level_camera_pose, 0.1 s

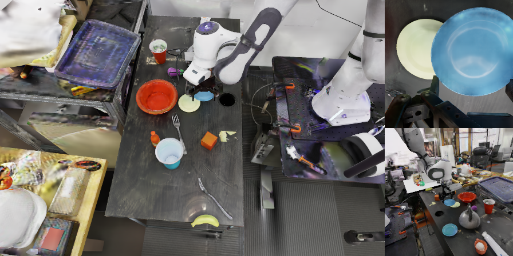R 38 883 574, -1 99 -10, 100 1 2, 83. Camera 943, -1 90 45, 100 1 0
R509721393499599490600501502083

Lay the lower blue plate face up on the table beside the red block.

R521716374497600495598502483070
